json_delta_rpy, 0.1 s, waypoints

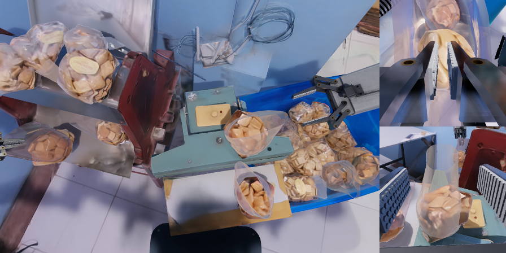R 473 -185 307, -27 93 -24, 94 30 14, 64. L 414 602 123, 36 -64 -68, -89 -45 -5, 9. Camera 191 74 896, 36 2 -93, 4 -100 0

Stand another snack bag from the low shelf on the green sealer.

{"right": {"position": {"x": -0.4, "y": 0.8, "z": -0.9}, "rotation": {"roll": 0.0, "pitch": 0.4, "yaw": 0.1}, "grip": 0.81}, "left": {"position": {"x": -65.5, "y": -43.7, "z": 25.5}, "rotation": {"roll": 2.7, "pitch": 9.7, "yaw": -1.9}, "grip": 0.06}}
